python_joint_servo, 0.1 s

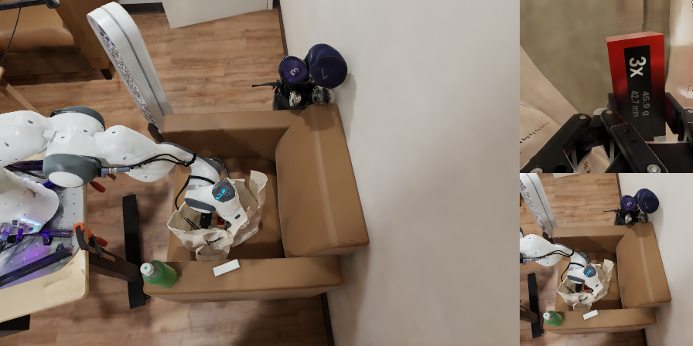R joints -8 72 -6 -80 18 150 -6, 639 -156 -129, 0 6 -100, 34 94 5, 46. Camera 646 -557 1054, 13 44 -89, 96 -28 0
arm.servo_j([-0.145, 1.256, -0.108, -1.401, 0.314, 2.626, -0.104])
arm.gripper.move(0.046)

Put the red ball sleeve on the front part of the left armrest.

arm.servo_j([-0.139, 1.201, -0.118, -1.473, 0.311, 2.606, -0.105])
arm.gripper.move(0.045)
